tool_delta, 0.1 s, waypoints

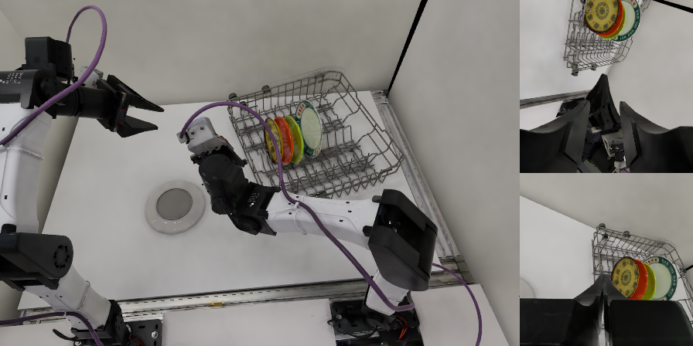R -93 564 466, -19 5 98, 89 -41 19, 0. L -236 482 470, 59 64 50, 42 -76 49, 39. Camera 846, -2 83 56, 100 2 0

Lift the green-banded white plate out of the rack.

R502478494503503497500 L494509499501500500501
